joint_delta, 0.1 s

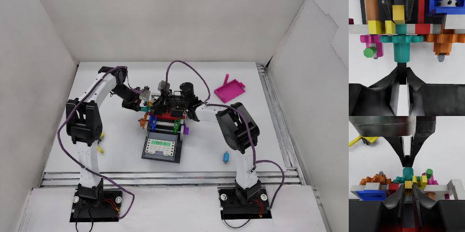R joints 31 119 71 33 -49 -11, 392 79 132, 15 98 -16, 99 -15 1, 9. L joints -11 123 107 -71 37 87, 404 155 96, -8 -59 -80, -99 15 -1, 12. Camera -170 -14 946, 53 -1 -85, -1 -100 0

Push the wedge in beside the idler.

R500506495477505501491 L500497497506501500515
